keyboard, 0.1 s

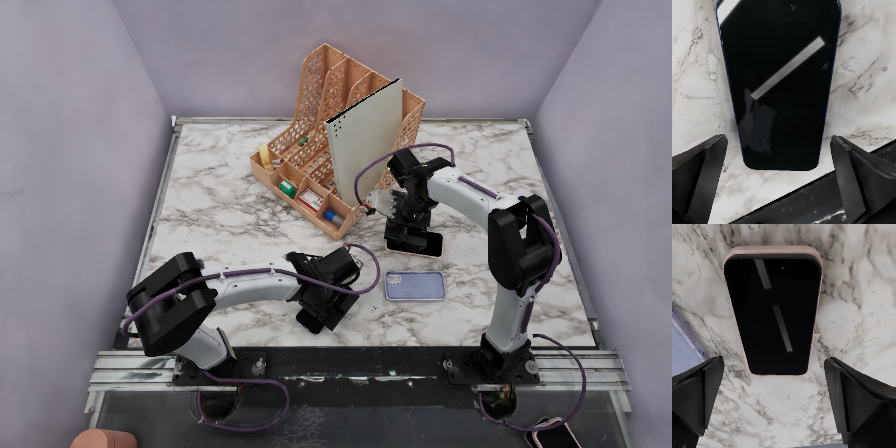R 206 893 491, -10 99 4, 18 -2 98, 82. L -36 930 303, 18 96 21, 76 0 -65, 84. Camera 958, 1 87 50, 100 -1 0

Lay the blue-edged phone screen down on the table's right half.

R> x1 L> f2
